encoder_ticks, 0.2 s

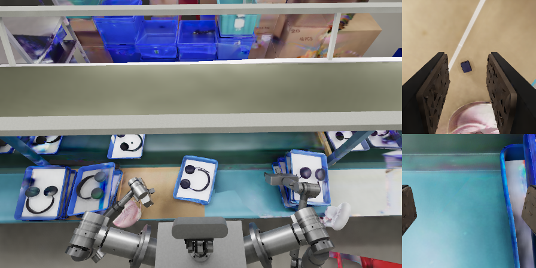R joints 84 -104 -59 -132 25 94 -6, 372 -433 180, 55 4 -83, 1 -100 -4, 78. L joints 82 96 -62 -122 -19 111 11, 274 308 80, 3 -5 -100, -88 -47 0, 26. Camera -103 -1 1375, 54 -1 -84, -2 -100 0
3002,865,1373,542,2334,3119,1975,78,2983,3141,1340,663,1835,3308,2176,26

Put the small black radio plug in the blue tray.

3002,865,1373,542,2334,3119,1975,78,3012,3125,1337,672,1838,3275,2193,27
